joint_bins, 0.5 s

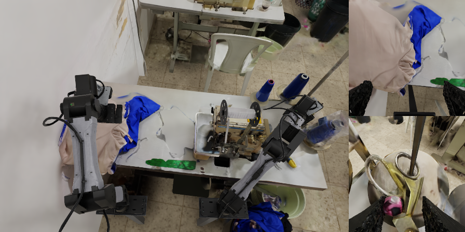R joints -41 139 106 -3 16 13, 459 -681 76, 40 -72 -57, -88 -48 -2, 48. L joints 12 77 98 -85 6 10, 271 263 309, 44 0 -90, 0 -100 1, 94. Camera -138 17 988, 52 -1 -85, 2 -100 3

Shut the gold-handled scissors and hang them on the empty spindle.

129 127 130 130 129 130 110 128 128 128 128 128 128 255
